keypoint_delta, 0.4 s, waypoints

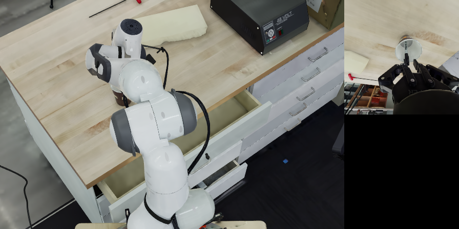R -213 1470 1162, -25 95 18, -59 -1 -80, 29. Camera 1777, 0 83 56, 100 0 0

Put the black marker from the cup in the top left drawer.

R499502508495500500501500507
